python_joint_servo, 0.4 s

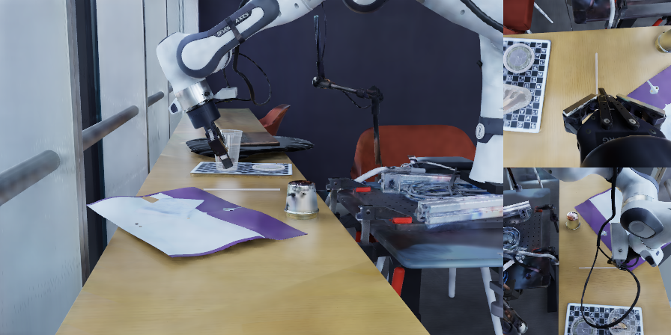R joints -11 59 -8 -63 1 98 -15, 614 -210 73, -43 3 -90, 6 100 1, 0. Camera 625 1153 323, -5 -98 -19, -100 5 0
arm.servo_j([-0.200, 1.037, -0.148, -1.107, 0.016, 1.714, -0.254])
arm.gripper.move(0.000)

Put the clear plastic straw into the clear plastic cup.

arm.servo_j([-0.201, 1.111, -0.149, -1.055, 0.020, 1.738, -0.250])
arm.gripper.move(0.028)
